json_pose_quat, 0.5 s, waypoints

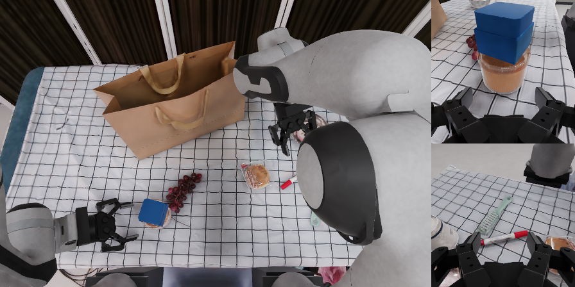R 411 -275 136, -69 -31 -65, -38 92 -3, 65. L 214 214 40, 23 -83 -50, -96 -27 -1, 85. Camera 131 -28 860, 37 -1 -93, -1 -100 0
{"right": {"position": [0.411, -0.275, 0.136], "rotation": [0.407, 0.169, -0.893, 0.096], "gripper": 0.065}, "left": {"position": [0.214, 0.214, 0.040], "rotation": [0.301, 0.688, -0.526, 0.399], "gripper": 0.085}}

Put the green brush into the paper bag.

{"right": {"position": [0.352, -0.350, 0.051], "rotation": [0.459, 0.174, -0.867, 0.090], "gripper": 0.064}}
